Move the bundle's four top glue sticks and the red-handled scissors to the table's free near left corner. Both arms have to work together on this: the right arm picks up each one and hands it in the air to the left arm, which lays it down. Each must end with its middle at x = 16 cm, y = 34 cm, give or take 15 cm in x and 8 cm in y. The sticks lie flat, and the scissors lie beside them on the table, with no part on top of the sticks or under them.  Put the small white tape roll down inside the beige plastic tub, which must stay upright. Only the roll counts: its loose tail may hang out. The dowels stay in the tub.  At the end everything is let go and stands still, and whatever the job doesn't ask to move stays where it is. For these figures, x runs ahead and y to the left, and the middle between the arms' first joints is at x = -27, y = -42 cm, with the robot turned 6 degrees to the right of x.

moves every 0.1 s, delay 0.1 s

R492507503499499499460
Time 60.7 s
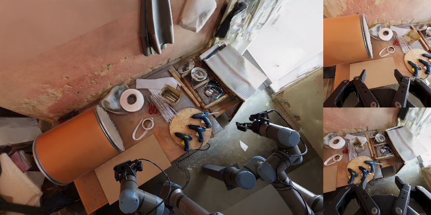C573 R626744305483588545594501533088 L453741242481588544593501537087

R483513506498498499460
R468525512496497498460
R460531515495496497460
R453537517494495496465
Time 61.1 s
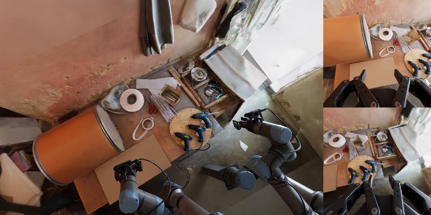C573 R617752308484590541593500537047 L453741242481588544593501537087

R452538517494495496473
R450539518494495497484
R449540518494495497500
R449540518494495497500
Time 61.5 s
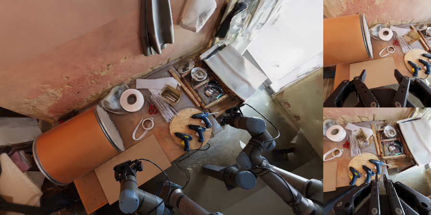C573 R599766315485593533590499543020 L453741242481588544593501537087

R449539518494495496500
R449538518494495496500
R449538518494495496500
R450539518494495497500
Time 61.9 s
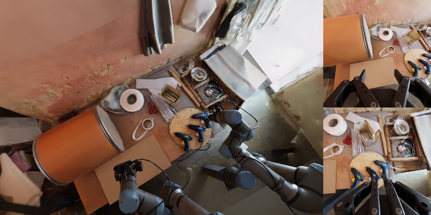C573 R580781321489596524588498548020 L453741242481588544593501537087

R450539518494495497500
R449539518494495497500
R449538518494495496500
R449539518494495496500
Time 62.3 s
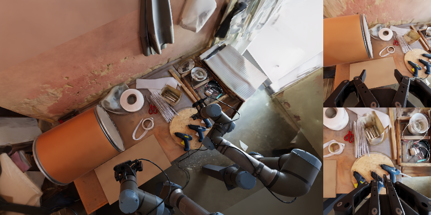C573 R562795327492598516584498554020 L453741242481588544593501537087

R449539518494495497500
R450540518494495497500
R450539518494495497500
R450539518494495496500
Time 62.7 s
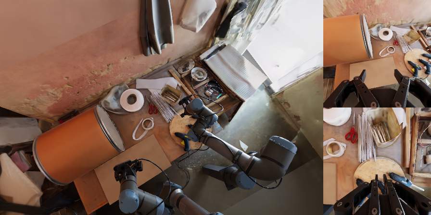C573 R544809334495600508581499559020 L453741242481588544593501537087

R449540517494495496500
R457535515495495497500
R464529512496496497500
R478518508497497498500
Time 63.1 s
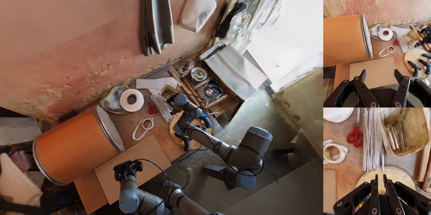C573 R527822340499600502577500564020 L453741242481588544593501537087

R485512505
R494505501
R497502501
hold
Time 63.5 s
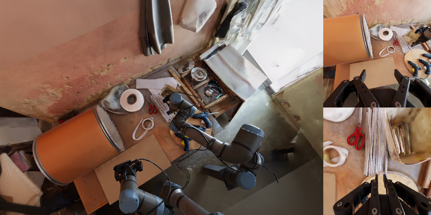C573 R524824341500600500576500565020 L453741242481588544593501537087

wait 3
R493507497
R486514494
R480518492
R479518493
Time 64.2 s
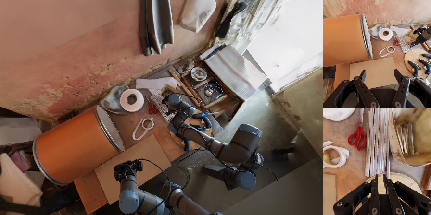C573 R519829339500600500576500565020 L453741242481588544593501537087

R479518493
R479518493
R484514494
R489510496
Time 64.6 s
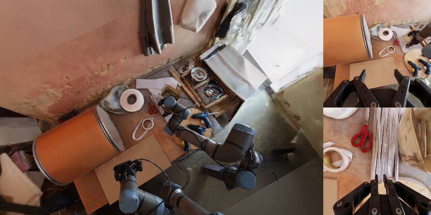C573 R513835337500600500576500565020 L453741242481588544593501537087

R495504498
R497502499
hold
hold
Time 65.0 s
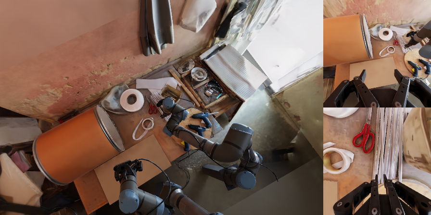C573 R512836337500600500576500565020 L453741242481588544593501537087

R505502504
R510504508
R518507513500501500500
R521508515
R521512514
R518515512500501500500
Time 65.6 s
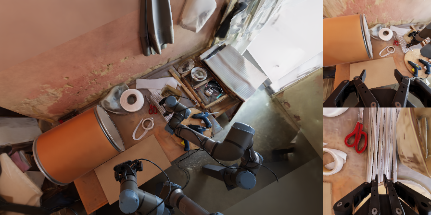C573 R518839341500600500577500564020 L453741242481588544593501537087

R510514507
R505511504
R501507501
R501506500
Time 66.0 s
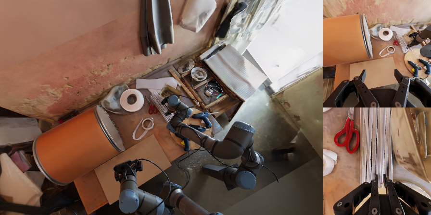C573 R521843343500600500577500563020 L453741242481588544593501537087

R501505500
R501505500
R502505501
R502505501
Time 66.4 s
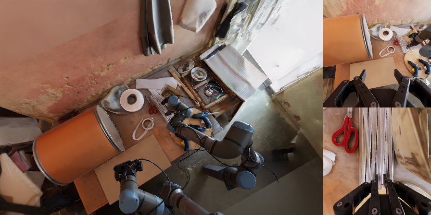C573 R521844343500600500577500563020 L453741242481588544593501537087

R502503501
R501502501
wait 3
R501501501
R502501501
R502502501
R502502500
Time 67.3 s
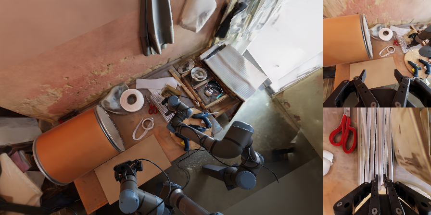C573 R522845344500600500577500563020 L453741242481588544593501537087

R501502501
R501503500
R501503501
R501502501
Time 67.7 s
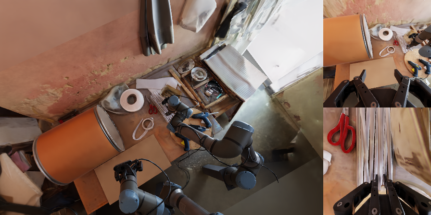C573 R522846344500600500577500563020 L453741242481588544593501537087

R501503501
R500500500
hold
R501499500
hold
R501499499
R501499499
R501499499500500500481
R501499499500500500481
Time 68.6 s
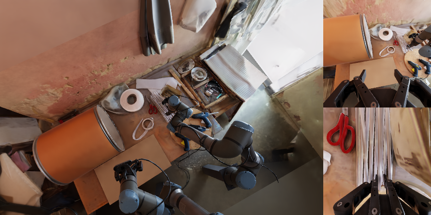C573 R522846344500600500577500563019 L453741242481588544593501537087

R501499500500500500482
R500499500500500500490
R500491501500500500490
R501483501500500500490
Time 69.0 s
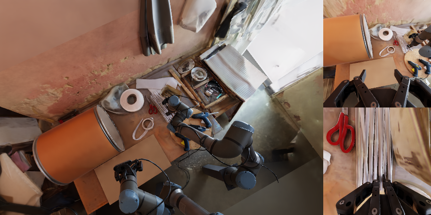C573 R522846344500600500577500563011 L453741242481588544593501537087

R502469499500499500490 L501508499500505500460
R502461497500497501490 L501515499500510500460
R498461480500488501490 L502528498499518500460
R494467464500480500490 L502535498499522500464
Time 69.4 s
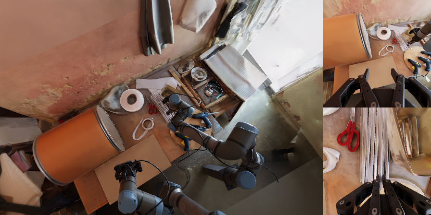C573 R523833342500600500574500567011 L454746242486588546596501526056

R491478446500472500490 L503544497498528500480
R490485442501470500490 L503547497499530500489
R489490439500468500490 L504550496498532500500
R489489440500468500490 L503550496499531500500
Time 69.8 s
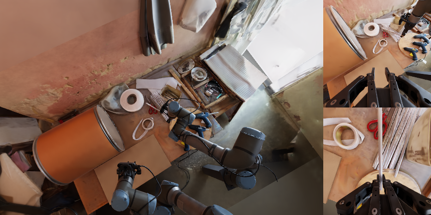C573 R519826319500600500540500592011 L455765240506589545599502484036

R489489440500468500490 L503550496498531500500
R489490438500468501490 L503550496499531500500
R485490437500468500490 L504550495498531500500
R483490436500469500490 L503550495499531500500
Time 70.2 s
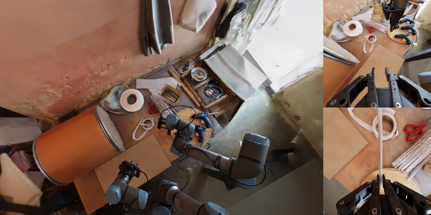C573 R515823299500600500505500600011 L456781239521590540587502451036

R477489435500469500490 L503549496498531500500
R474490435500470500490 L503549496499531500500
R472491441500473500490 L503541496498526501500
R473493448500477500490 L502534496499521500500
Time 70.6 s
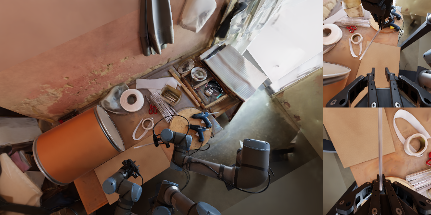C573 R506820275500600499468501595011 L457799237533590527563501422036

R477493460500482500490 L501521498499513500500
R481494467500486500490 L501513499500509500500
R488498479500491500490 L501505500500503500500
R491499486500494500490 L501502500
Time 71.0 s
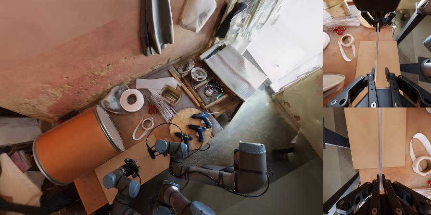C573 R499817262500600499450500586011 L457805237536590522552500415036

R496500494
R498500497
hold
hold
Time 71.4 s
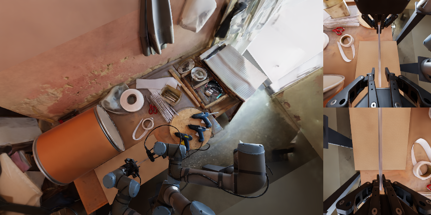C573 R498817261500600499448500586011 L457805237537590522552500415036

L503508502
L506515503
L508520504
L509520504
L509520505
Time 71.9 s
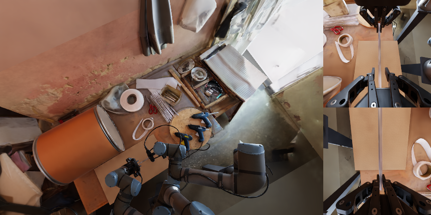C573 R498817261500600499448500585011 L460811238537590522552500415036

L509521505
L506516504
L505511502
L502504501
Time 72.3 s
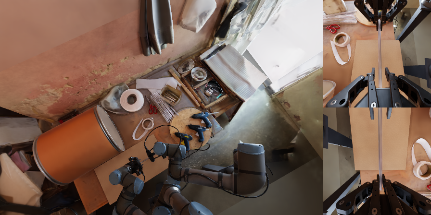C573 R498817261500600499448500585011 L462817239537590522552500415036

L501502501
L500500501500501500464
L500500500500501501464
L500499500500500501464
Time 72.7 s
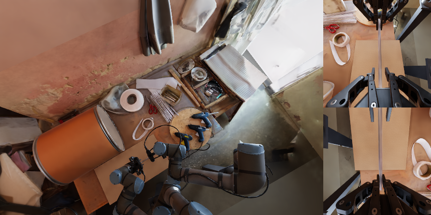C573 R498817261500600499448500585011 L463817239537590522552500414020

L500500500500500501480
L500500500500500500489
L500500500500500500489
L500500500500500500489
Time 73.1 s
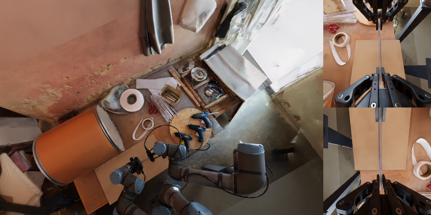C573 R498817261500600499448500585011 L463817239536591522552500414011

hold
R500500500500500500514
R500500500500500500509
R500500500500500500509
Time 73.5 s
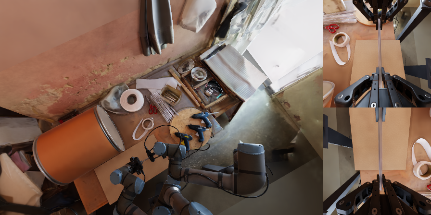C573 R498817261500600499448500585020 L463817239536591522552500415011

hold
R503490502
R506480504500501500500
R511478517500510501500 L493502492500496500490
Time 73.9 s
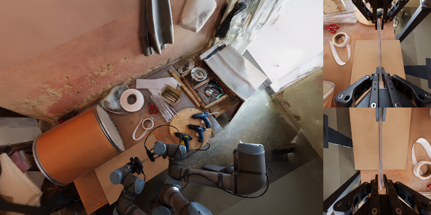C573 R499815262501600499448501586020 L462817239536591522552500415011

R514484529500518501500 L486504484500491500490
R516497539500526500500 L473509470500483500490
R516505540500527500500 L466511462500479500490
R515510542501529500500 L459514453500475500490
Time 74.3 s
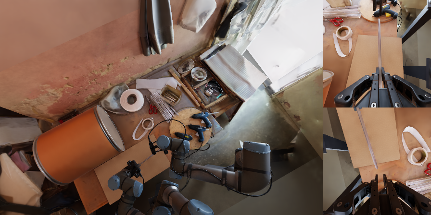C573 R505812275500600500478500598020 L452820228530591529569500428011

R516512542501528500500 L457514450500473500490
R516513542500528500500 L454515447500472500490
R516513541500528500500 L454515448500471499490
R515513541500529500500 L452515450500471499490
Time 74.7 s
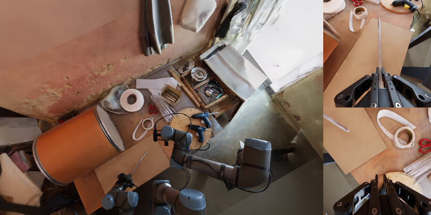C573 R511817289500600500509500600020 L438825211520591537588500452011

R515512541500529500500 L451516452500471499490
R515511542500528501500 L448517454500471500490
R515512542500528500500 L446518457500470500490
R515512542500528500500 L443518461500469500490
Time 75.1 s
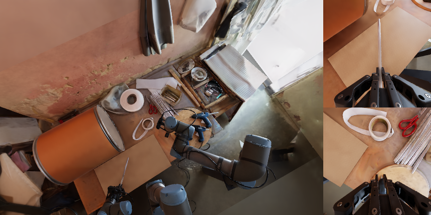C573 R517822305500600500548500588020 L416832192503591542600500493011

R514512542500529500500 L441518464500469500490
R514522542500526501500 L439518468501469500490
R514532543500524500500 L438518471501470500490
R510538534500516500500 L446516478501474500490
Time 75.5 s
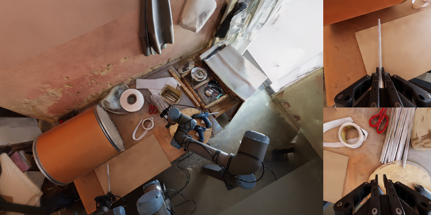C573 R521829319500600500571500570020 L396838182488590541596500527011

R506536524501509500500 L455513484500479500490
R502526512 L473508491500487499490
R502518508 L483505495500492499490
R501507503 L494502498
